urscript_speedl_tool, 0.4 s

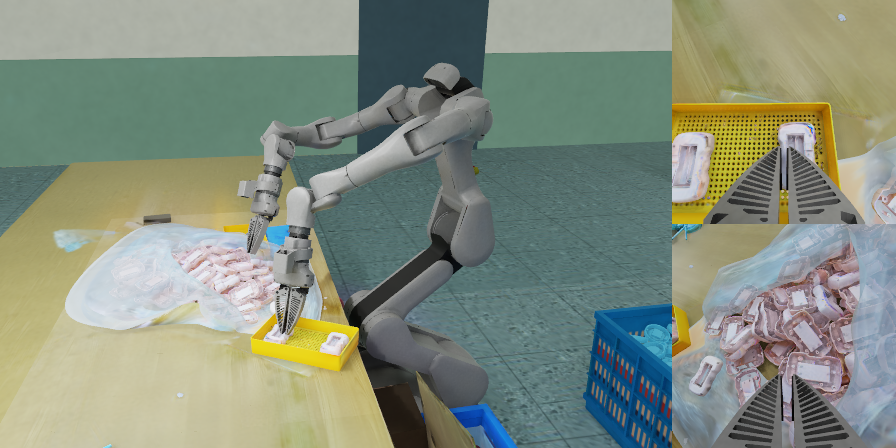R -262 729 1766, -24 87 -44, -62 22 76, 12. L -130 796 1388, -13 92 -36, -93 0 36, 7. Camera 839, 0 34 94, 100 0 0

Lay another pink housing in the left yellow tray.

speedl(in_tool([0.000, 0.002, 0.024, 0.00, 0.00, 0.00]), a=5) # right
rq_move(229) # right
speedl(in_tool([0.000, 0.000, 0.000, 0.00, 0.00, 0.00]), a=5) # left
rq_move(202) # left
